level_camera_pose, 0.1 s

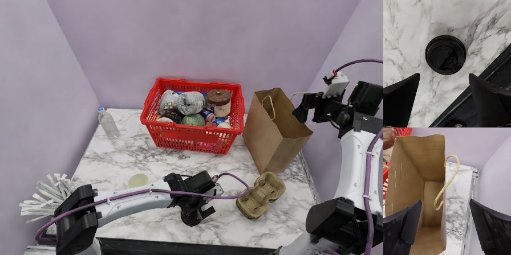R 426 482 495, -14 41 90, 98 -4 17, 86. L 1 760 228, 29 95 14, 46 0 -89, 86. Camera 833, 0 76 65, 100 -1 0
R606620374486541590598496517086 L500690307529595514546500411086

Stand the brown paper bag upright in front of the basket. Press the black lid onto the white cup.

R606620375487539591598494517086
